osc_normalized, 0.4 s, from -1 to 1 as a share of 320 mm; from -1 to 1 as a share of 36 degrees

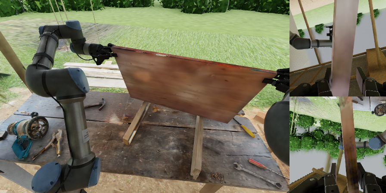R 457 -534 540, 25 96 -9, -94 23 -24, 33. L 592 177 527, -14 -99 3, 97 -13 23, 42. Camera -113 -142 844, 74 16 -65, 22 -98 0

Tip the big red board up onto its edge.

[0.028, -0.003, 0.007, 0.002, 0.037, -0.009, 0.24, 0.029, -0.004, 0.000, 0.021, 0.035, 0.006, 0.07]
